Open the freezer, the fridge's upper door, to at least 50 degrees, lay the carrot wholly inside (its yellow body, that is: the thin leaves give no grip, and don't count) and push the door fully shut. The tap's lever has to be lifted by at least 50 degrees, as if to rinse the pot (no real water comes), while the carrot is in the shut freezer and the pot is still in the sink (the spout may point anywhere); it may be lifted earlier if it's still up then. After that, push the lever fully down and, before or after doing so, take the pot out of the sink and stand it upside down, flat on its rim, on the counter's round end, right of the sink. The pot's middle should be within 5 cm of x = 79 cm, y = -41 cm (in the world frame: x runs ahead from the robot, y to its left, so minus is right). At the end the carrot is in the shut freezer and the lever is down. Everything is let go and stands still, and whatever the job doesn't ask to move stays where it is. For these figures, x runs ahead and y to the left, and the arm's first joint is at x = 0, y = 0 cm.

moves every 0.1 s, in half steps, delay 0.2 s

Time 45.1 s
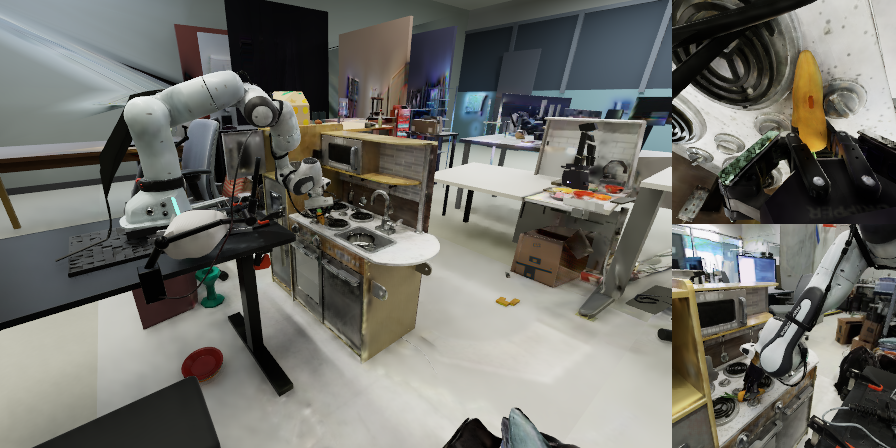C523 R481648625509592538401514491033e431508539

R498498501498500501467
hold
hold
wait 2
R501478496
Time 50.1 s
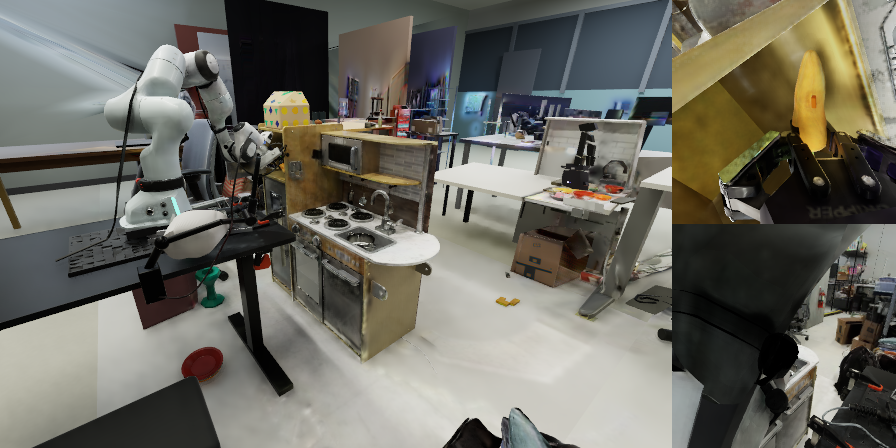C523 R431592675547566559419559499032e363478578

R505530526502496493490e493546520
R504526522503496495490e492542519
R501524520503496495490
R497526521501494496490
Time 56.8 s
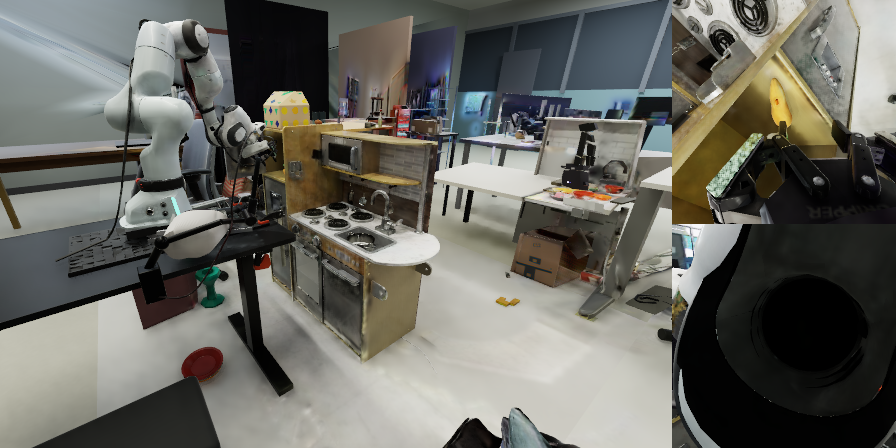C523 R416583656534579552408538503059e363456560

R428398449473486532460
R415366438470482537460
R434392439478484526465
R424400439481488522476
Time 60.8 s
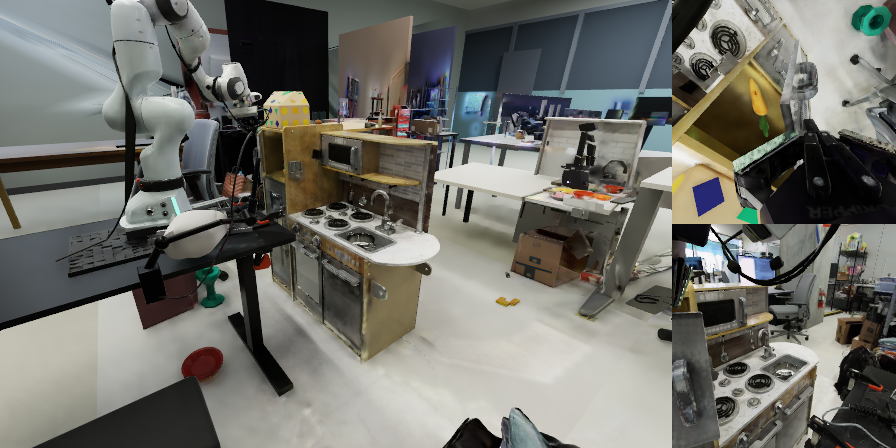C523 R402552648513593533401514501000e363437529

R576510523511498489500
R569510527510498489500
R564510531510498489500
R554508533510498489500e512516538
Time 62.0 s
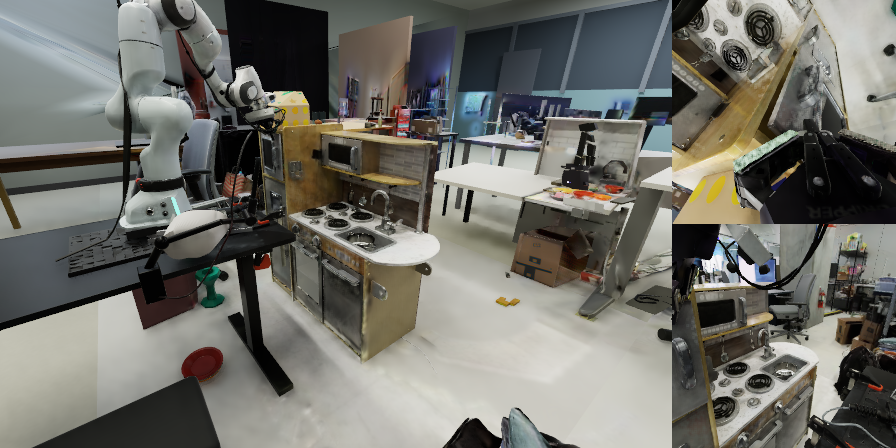C523 R423552652522589539403523503000e366440535

R511506526
R509506525
R506506521
R503506520
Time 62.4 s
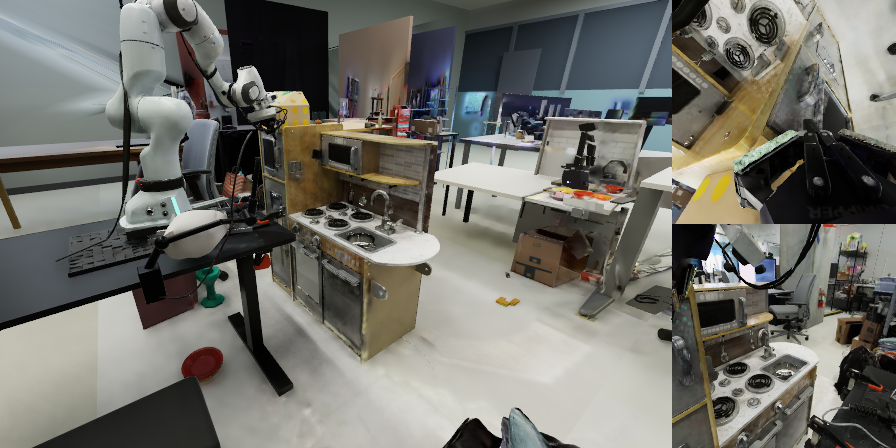C523 R425552653523589539403524503000e367441537

R503506518
R503504518
R503504518
R505504517
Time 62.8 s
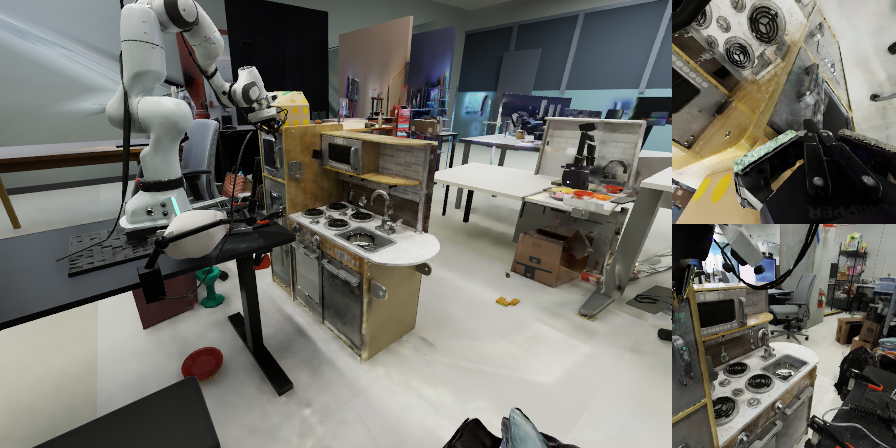C523 R425552654523589539403524503000e367441537

R506502515
R507500513
R509498510
R509498510
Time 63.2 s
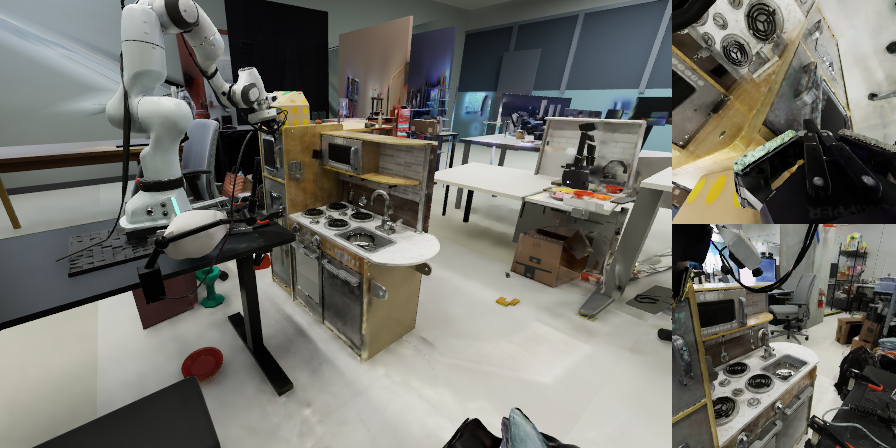C523 R425553655522589540403523502000e367441538

R509498510
R509498510
R509498510
R509498510
R509498510
R509498510
R509498510
R499498482
R488498454
R477498428
R479502396499500496500
R477506374496502499500
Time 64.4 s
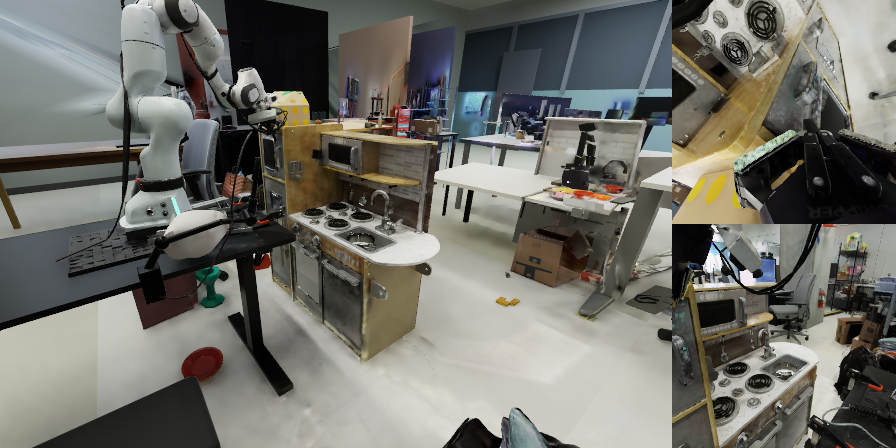C523 R425553654523588541403524502000e367441538

R472506371496502499500
R481510373496502499500
R490514374494500500500
R496518381494500500500
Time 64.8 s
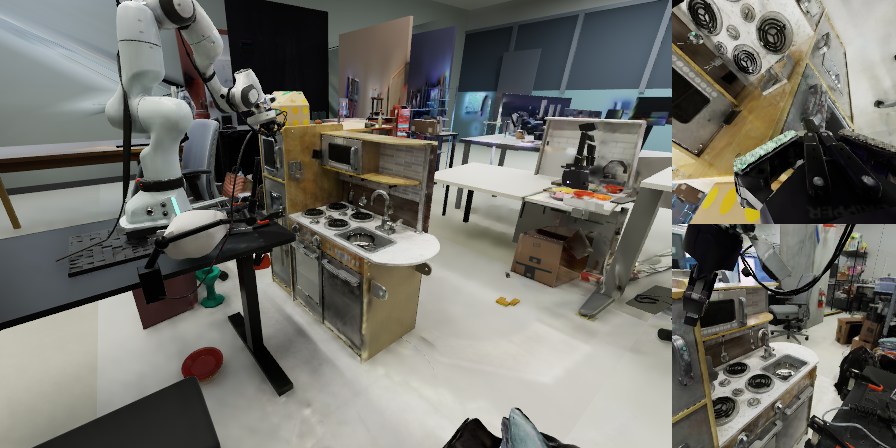C523 R427554643527588540404529501000e367439532

R493514403
R490514414496502501500
R486512423
R485512427498502501500
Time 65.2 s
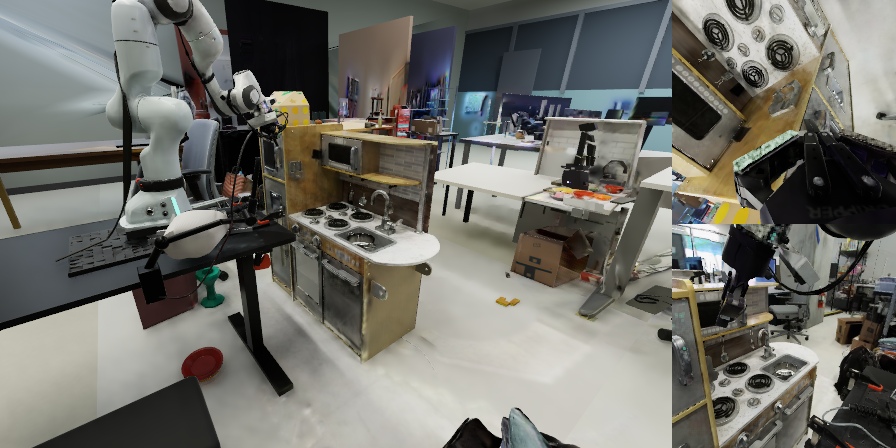C523 R431557631530588538405532500000e369437526

R484510432
R484508438
R481506443
R478504448499502504500
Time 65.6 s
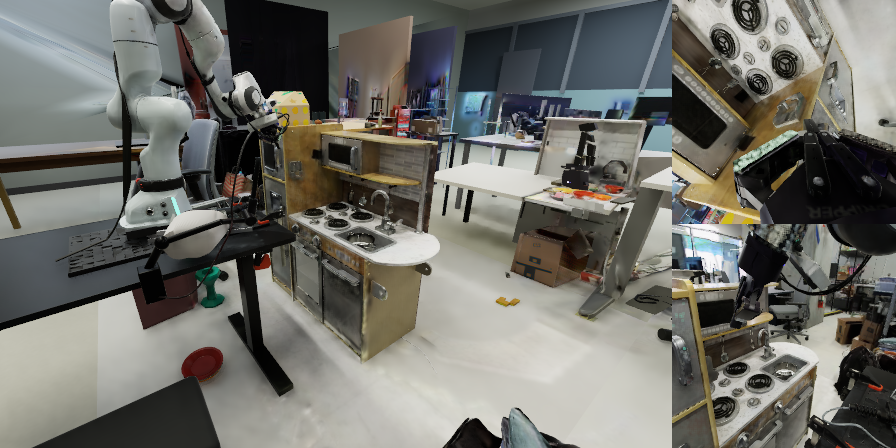C523 R434559625531588536406534499000e369437523

R477504450
R477504450499500502500
R477506452
R476504457
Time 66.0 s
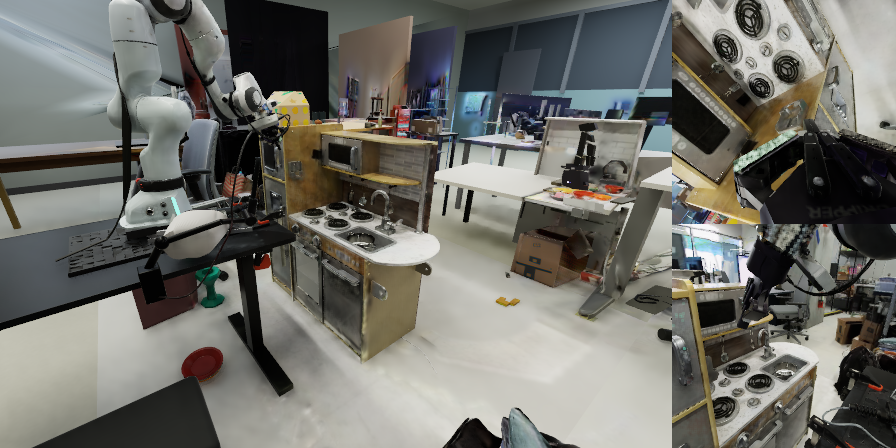C523 R435559622532588536406534499000e370437522

R473502462
R470500466
R469500469
R469500469
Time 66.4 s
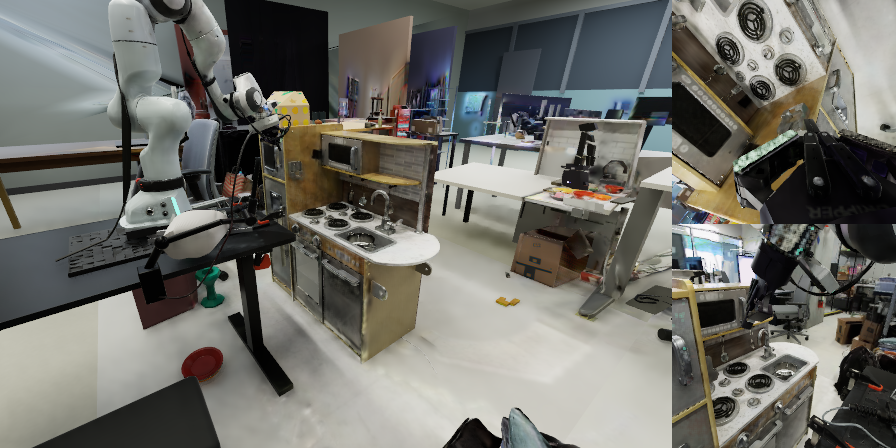C523 R436560620532588536406535499000e370436521

R469500469
R472500472
R478496481
R487496489
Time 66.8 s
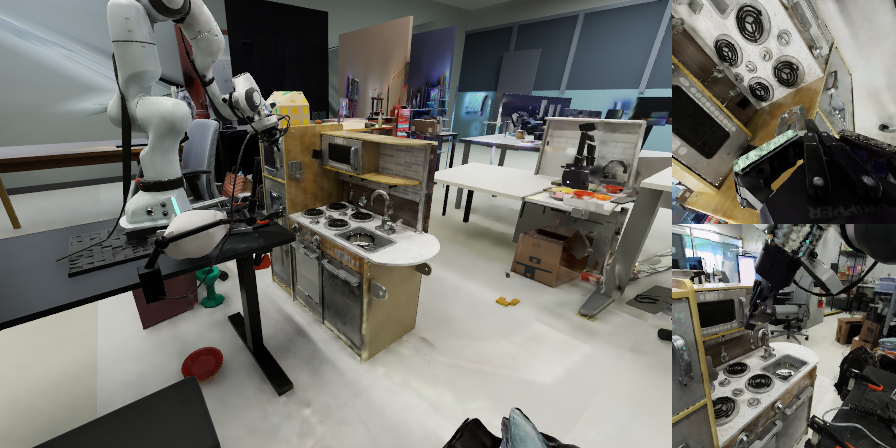C523 R434560618532588535406534499000e370436520

R493496498
hold
R501502504
R503504503
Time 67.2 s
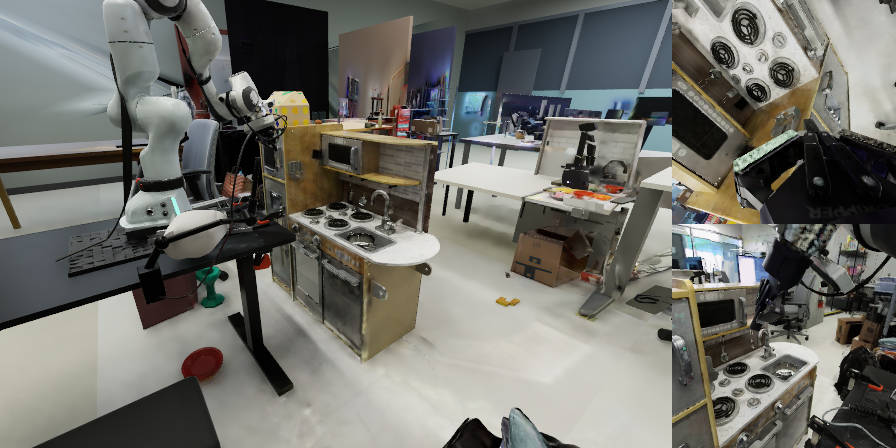C523 R432559615531588536406533500000e369435516

R505504503
R507504502
R507504502
R507504502
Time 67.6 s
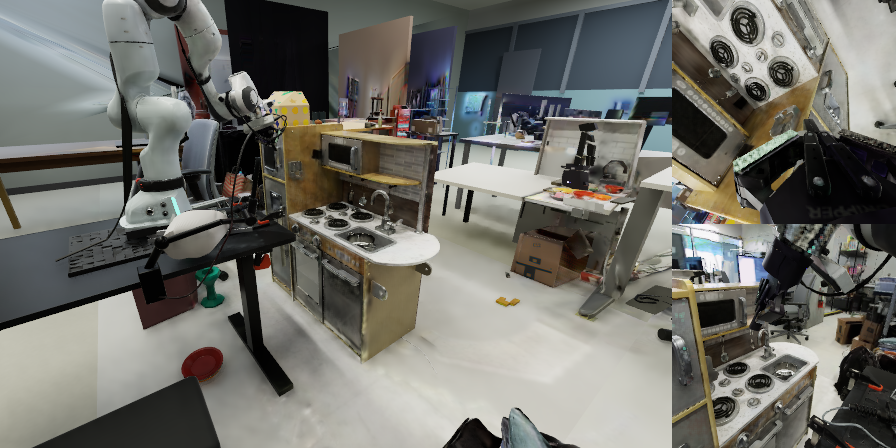C523 R431559616530588537406533500000e369435516

R505504503
R505502505
R505502505
R505502505
R503500503
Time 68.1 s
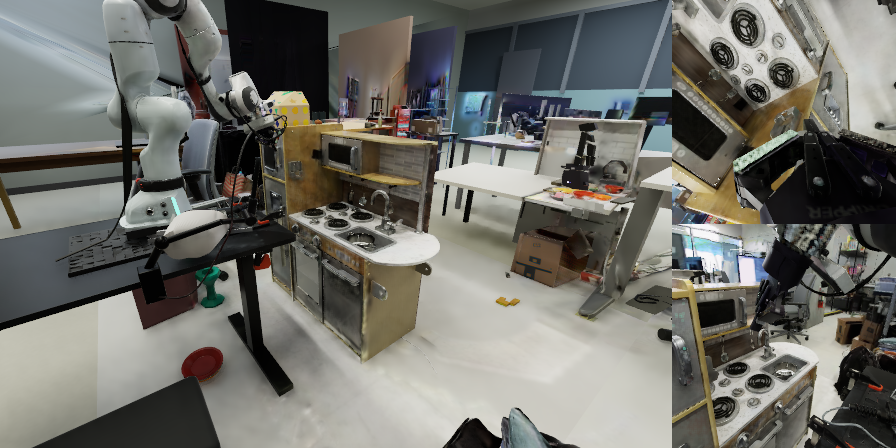C523 R432560615531588536406533499000e369435516

hold
hold
hold
hold
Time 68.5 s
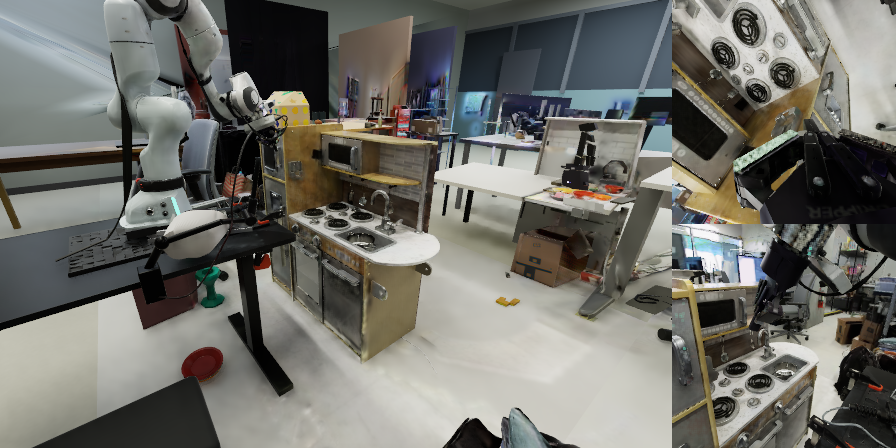C523 R432560616531588536406533499000e370436517

R499500498e500500500
R506500498500504500500e501500502
R514502496499506502500e501500504
R525502493499510502500e503502510
R537504492499514502500e504502515
R547508490499516502500e506504521
R559510487499520504500e509506525
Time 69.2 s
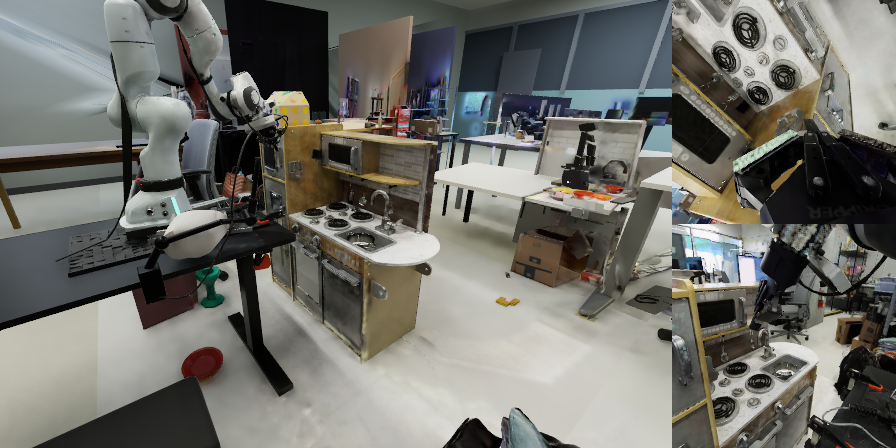C523 R434560616531589534405532503000e370436517

R564514485500524506500e510508530
R568516484498526509500e511508534
R573518481498526509500e514510538
R577520478499528511500e517512539
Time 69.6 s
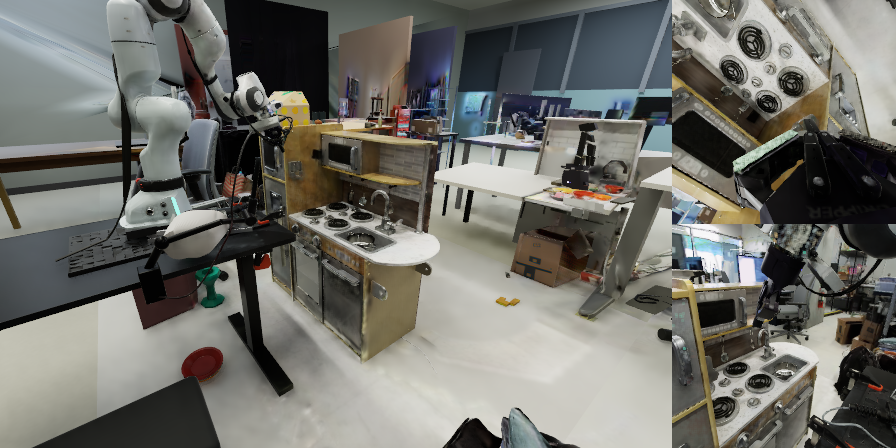C523 R442561613532590530405530514000e371436520

R580524473499530511500e521514542
R581528470501532512500e524516543
R583532468502534514500e528518544
R582536466503536518500e533522545
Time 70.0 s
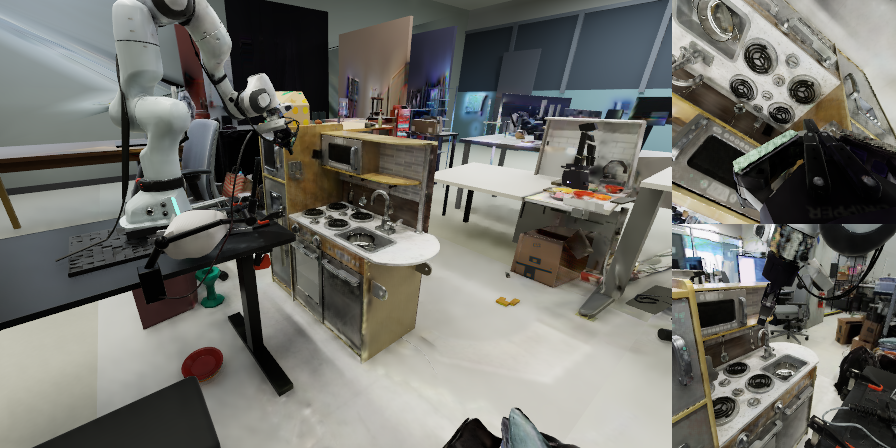C523 R452563609532591525407524529000e373438524

R580540466505536519500e537524546
R580544466507538519500e541526547
R576548466509538520500e545530546
R572552467512538522500e549532545
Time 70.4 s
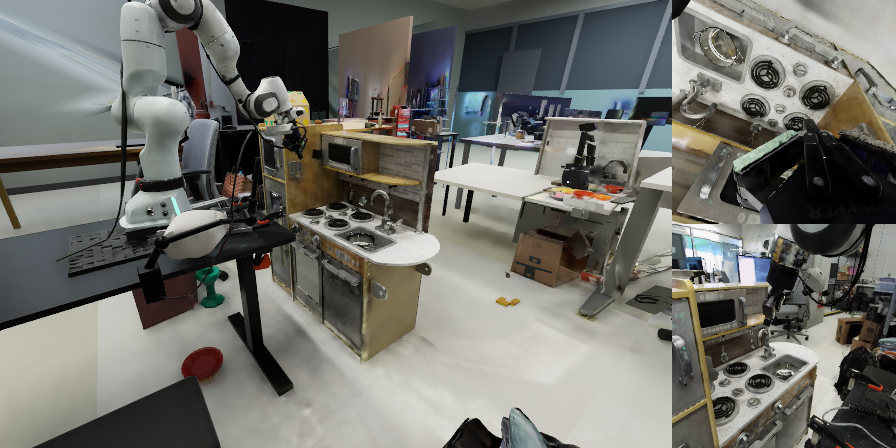C523 R463568604528594522414515548000e376440530

R570556469514540523500e552534542
R569558471517540525500e556538539
R566560474521540523500e559540536
R564562477523540523500e563544533
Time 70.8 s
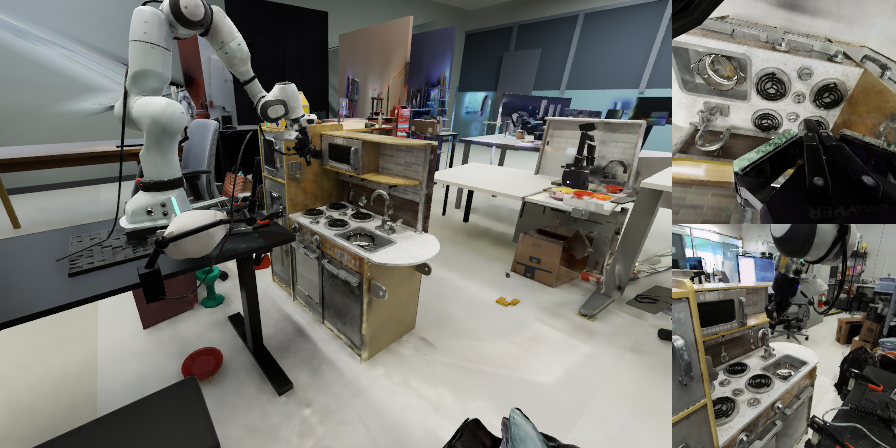C523 R472575599522595522425501567000e382444536

R563564481526542522500e565546528
R562564486528542521500e569548525
R563564489532542520500e572552520
R566564493534542520500e572554516
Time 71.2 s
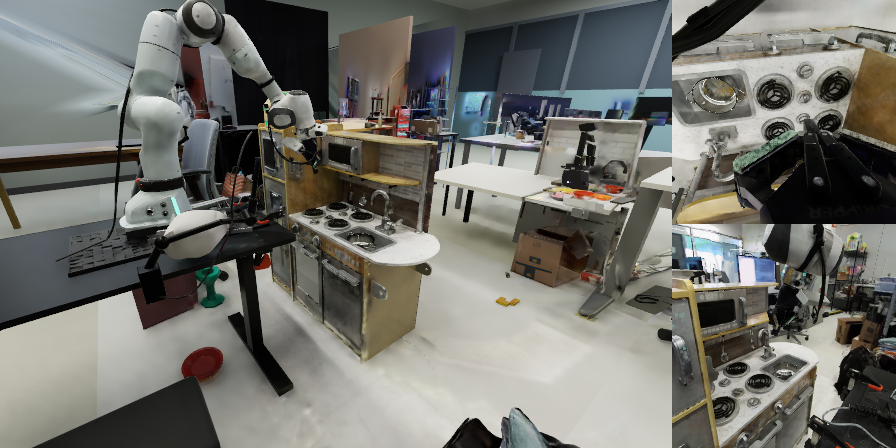C523 R480583595515594529443484581000e389449540

R569564494538544517500e575556509
R573562495539544515500e576558505
R576560497540546512500e575558501
R579556496540546510500e575560495
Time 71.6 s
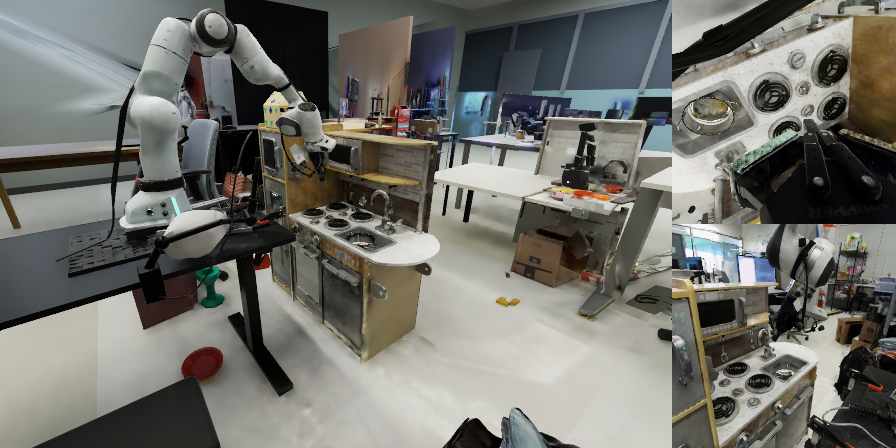C523 R487591595513590542466464587000e398456543

R583554495539546506500e574560491
R589550491540546504500e571562485
R592548486540548502500e570562482
R594546481537550500500e567562478
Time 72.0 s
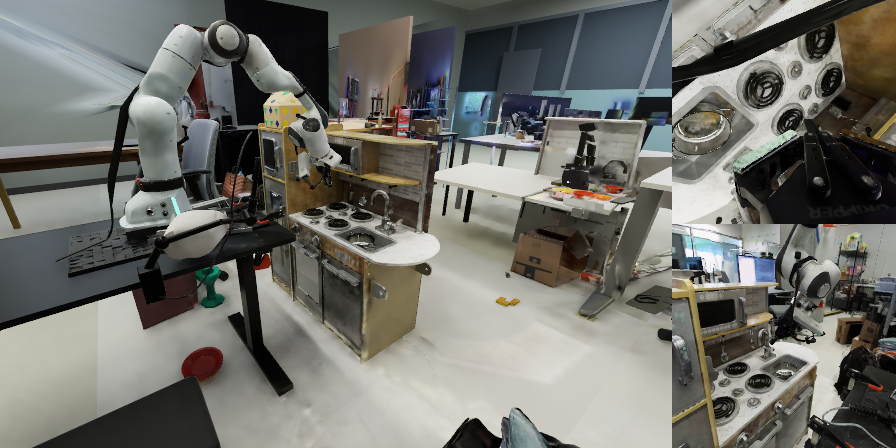C523 R496598596519580557489444582000e407463543

R597544474537550499500e566562474
R597542468534550497500e563562471
R597540462532550496500e558560470
R595538454530548496500e555560467
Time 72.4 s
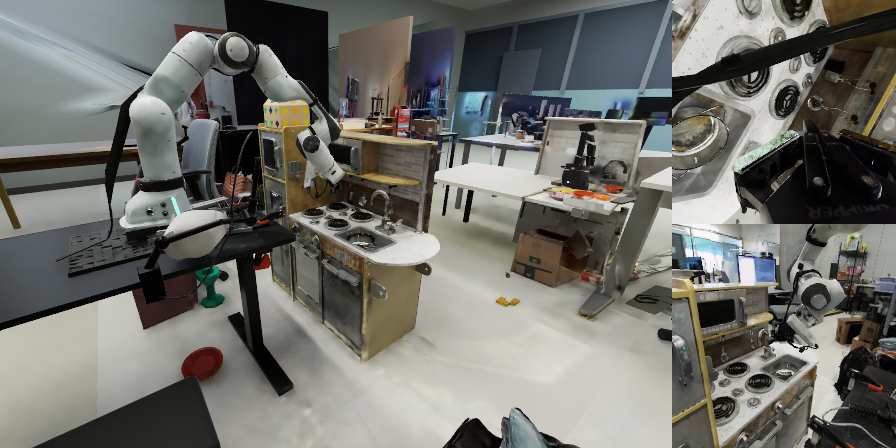C523 R508602596533567566508428569000e415471541

R592538449528548495500e551558466
R589536444526548495500e549556464
R585536438524548496500e544554464
R580536435522546496500e542552464
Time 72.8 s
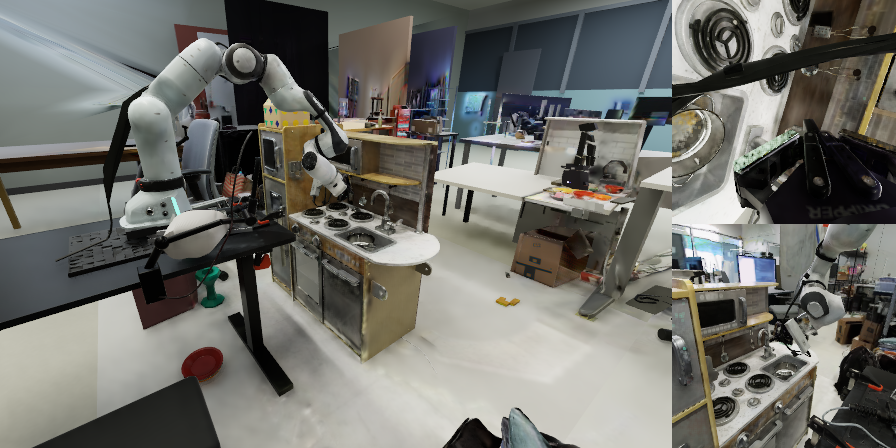C523 R522605592550555567521417552000e422478538

R573534433517542495500e538550463
R567534433515540496500e534546464
R559534433514538496500e530542465
R551534435512536499500e527540468
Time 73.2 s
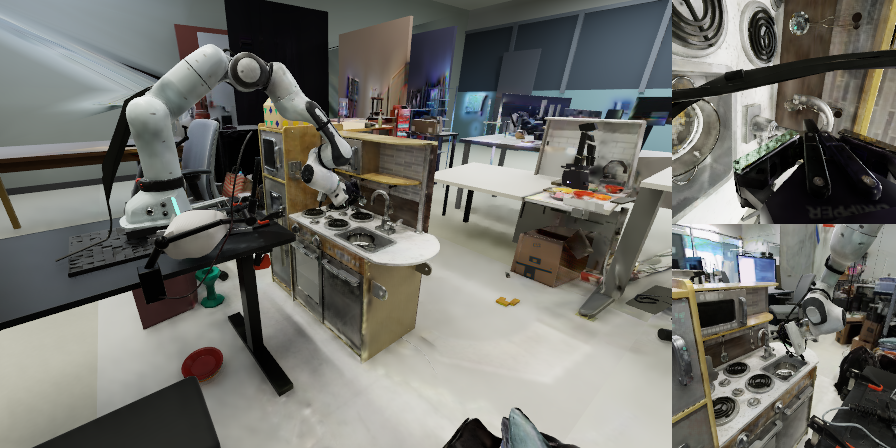C523 R533607585566545561528411535000e427484534

R542534439508532500500e523536471
R535532443506528500500e520530472
R526530450504524501500e518526475
R519528456502518501500e515522477
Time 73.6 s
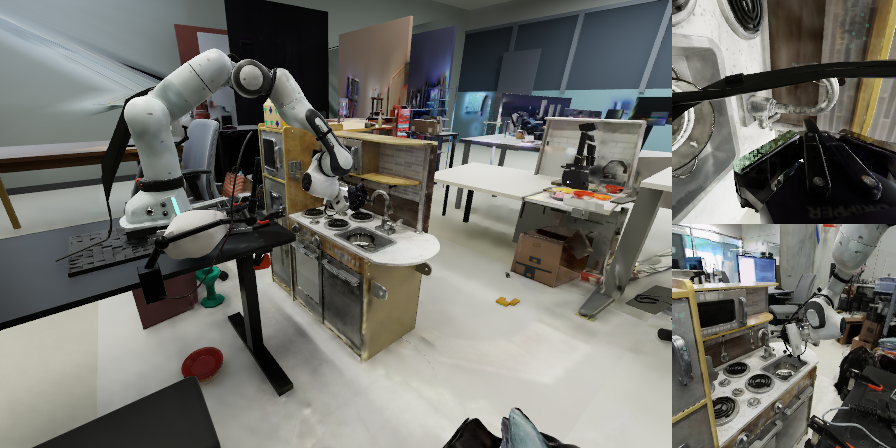C523 R541609578576538553531408523000e430489531

R511526464501514502500e511516480
R505524472499510502500e510512483
R500522477497508503500
R497522480497506503500
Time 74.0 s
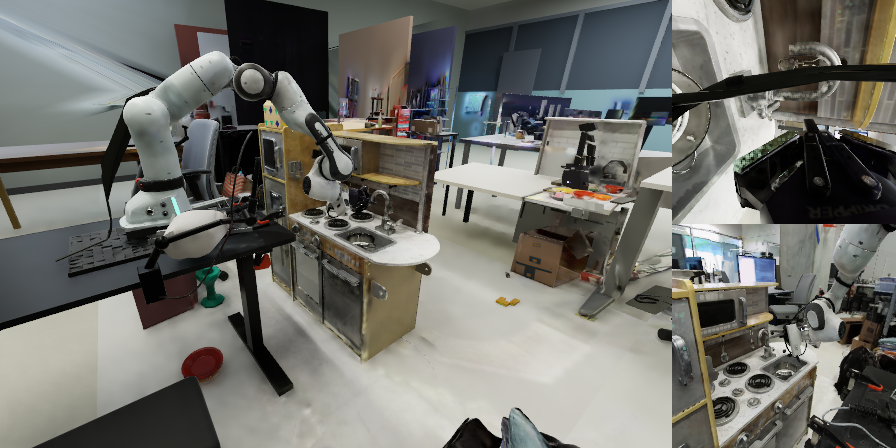C523 R545610575579536549531407518000e431491530

R494522479497506503500
R494522479497506503500
R495520481497506503500
R494514485
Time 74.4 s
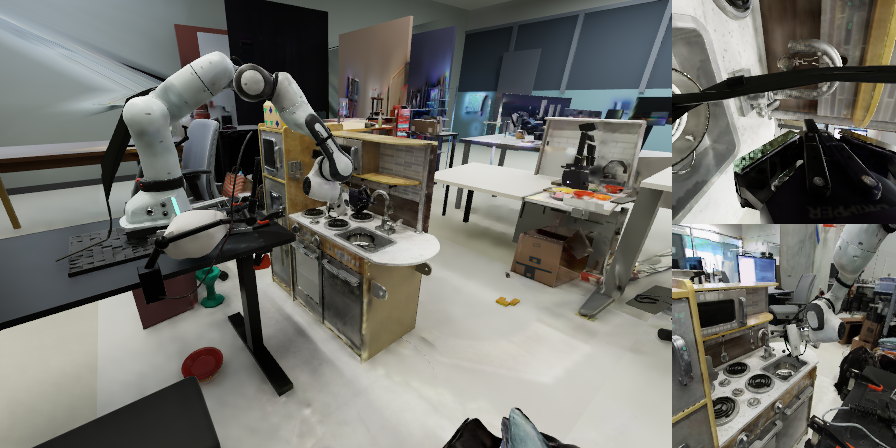C523 R545610574580536548531407518000e431492529

R496508493
R496502499
R496500501
R496498501
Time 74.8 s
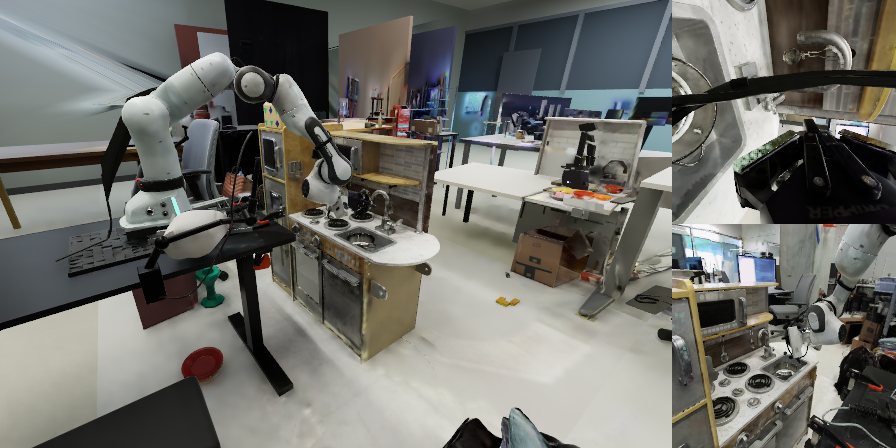C523 R545613572581536546532407518000e432493528

hold
hold
R498496501
R501496502
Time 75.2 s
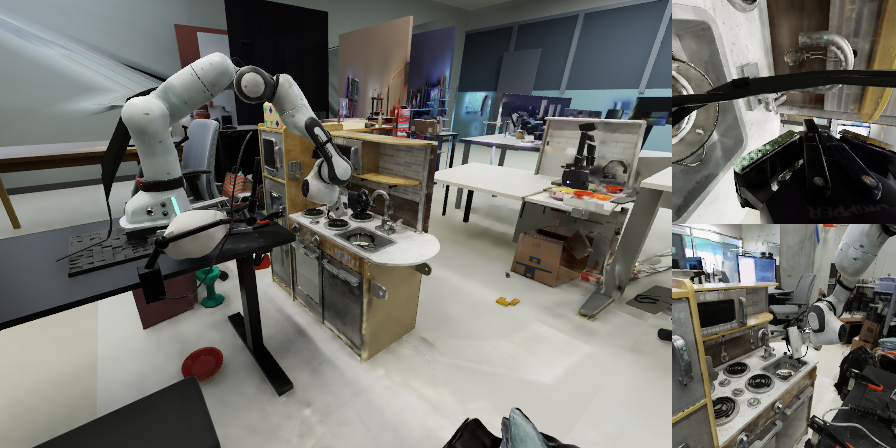C523 R545613572581537545532407518000e432493528

R501494502
R501494502
R499496502
hold
hold
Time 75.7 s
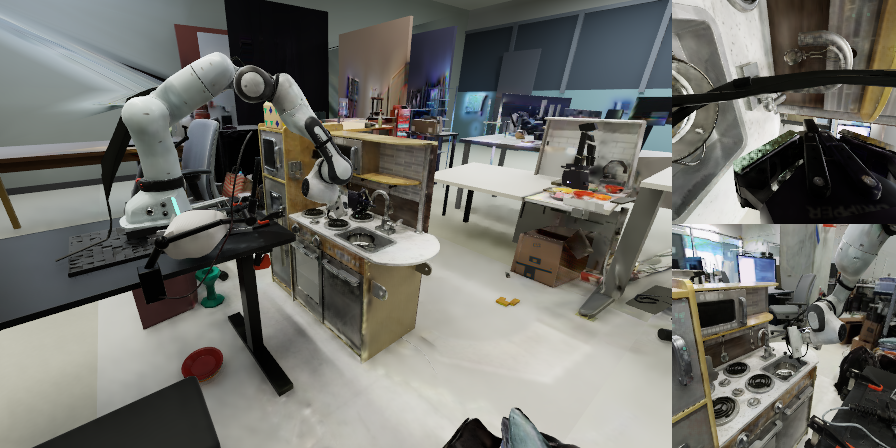C523 R545613572581537545533407518000e432492528

hold
hold
hold
hold
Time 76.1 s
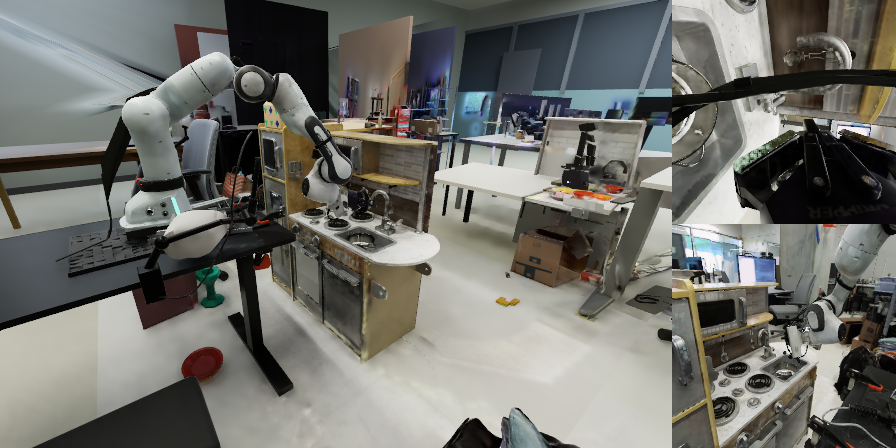C523 R545612572581537545533407518000e432492528

R525512508504502493540
R552522517508506483540
R569528525508506477540
R587540533513508470540
R596548528517510469533
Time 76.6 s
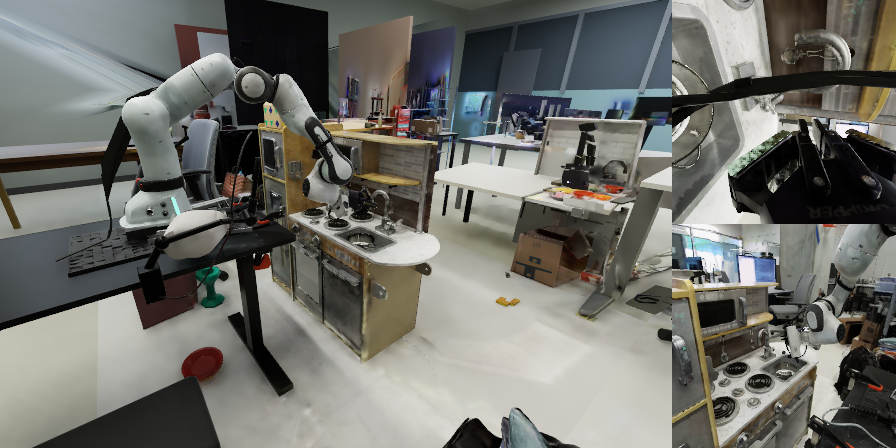C523 R547612573582535545531406517018e433495528

R602548519517514469523
R582538505514512476513e518642458
R573534503511512479500
R566526501509510481500
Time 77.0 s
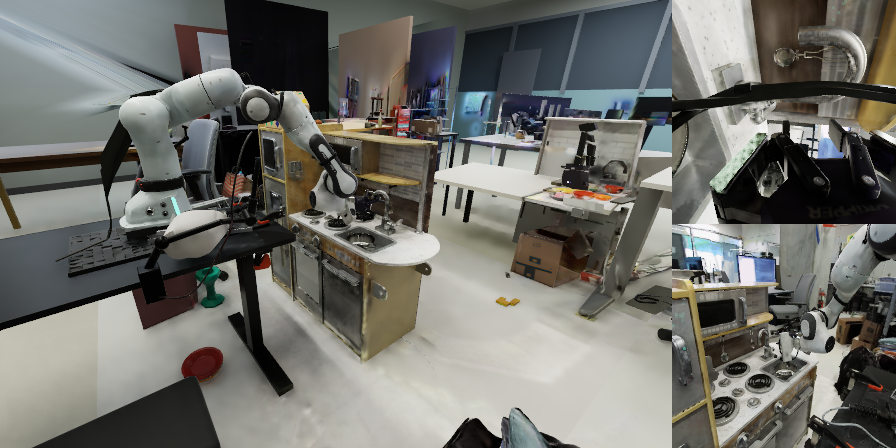C523 R556617579586524545520403513054e436509525

R565522502508506483500
R553520505507504486500e490612484
R543522505504502491500e487608483
R537524500502502493500
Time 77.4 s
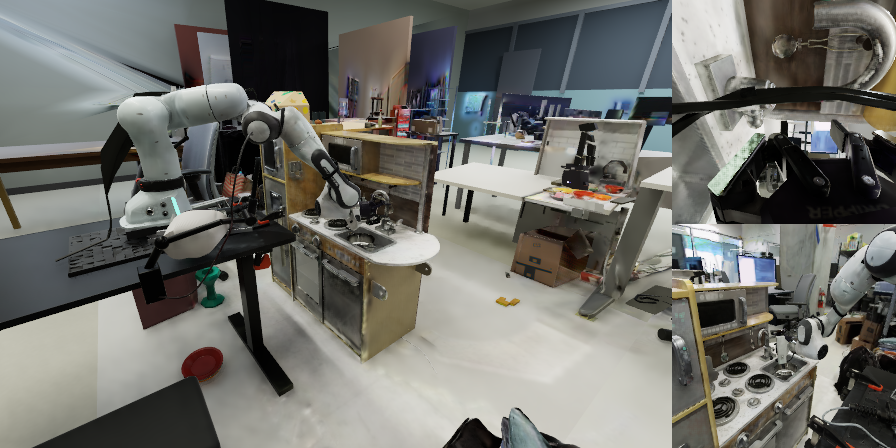C523 R563620580589517542515401508055e436522523

R538524486502504493500
R535522484500504494500
R528518488
R525518493e473584507
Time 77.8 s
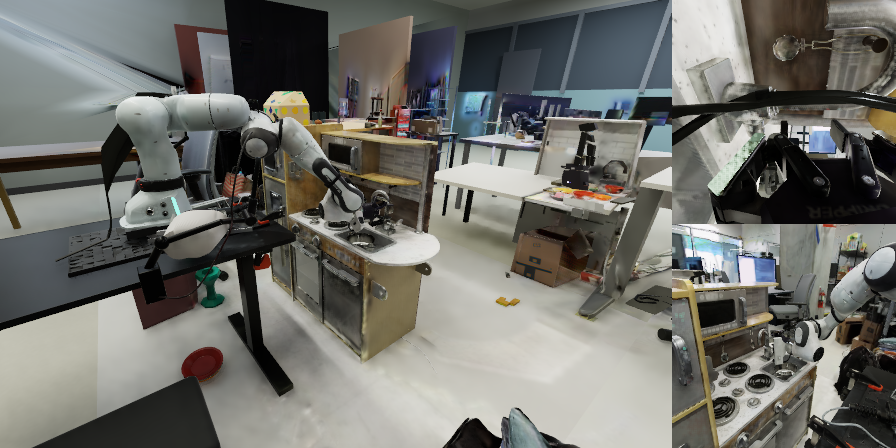C523 R567622583590515542513401507055e435532522

R522518498e465596517
R521516492
R519516478501504496500
R516514475501504496500
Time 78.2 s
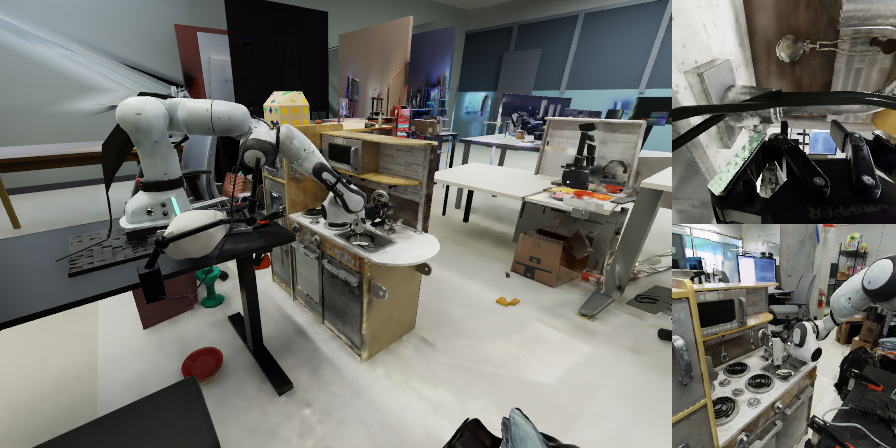C523 R568624585589515542513401507055e433539523

R511510480
R509506487
R508504490
R508502490
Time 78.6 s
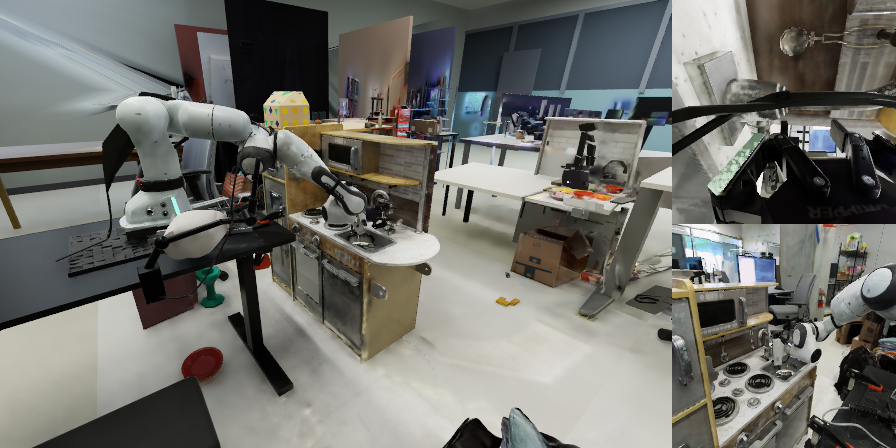C523 R570625583590515541513401507055e431544524

R510494489
R510490491
R507490496
R504494499
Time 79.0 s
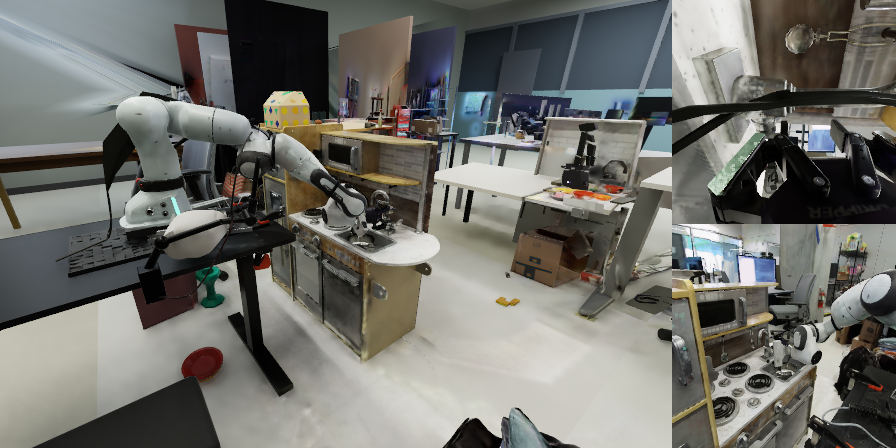C523 R570627582590513541512401507055e430547525

hold
R497502503
R497502503
hold
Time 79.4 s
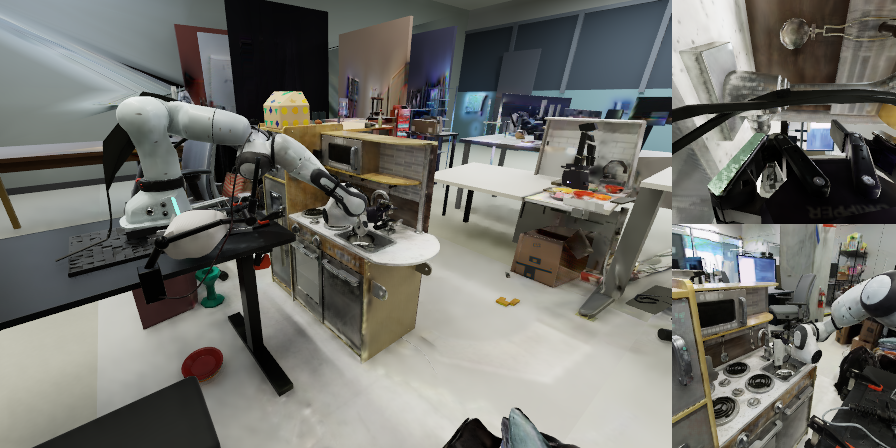C523 R571625581590513541511401506055e429548525

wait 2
R496508499
R491516498
R491518496
R491518496
R493512496
